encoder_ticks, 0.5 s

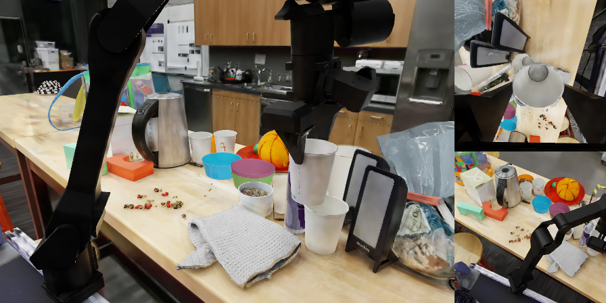R joints -45 110 114 -87 -4 54, 279 -258 208, 14 -4 -99, -98 13 -14, 76. Camera -166 -405 357, 78 54 -33, 57 -82 0
1541,3299,3343,1063,2006,2657,76

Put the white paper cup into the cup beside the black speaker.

1578,3425,3483,1060,2013,2711,76
